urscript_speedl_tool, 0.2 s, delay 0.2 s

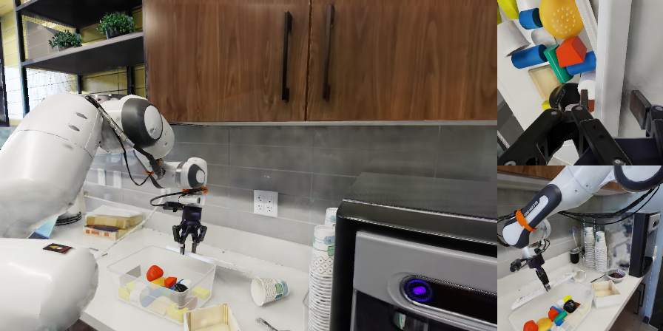R -217 427 897, -6 95 -30, 72 25 64, 44. Camera 562, 0 12 99, 100 -2 0

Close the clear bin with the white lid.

speedl(in_tool([-0.001, -0.001, -0.005, 0.03, 0.03, -0.01]), a=5)
rq_move(252)
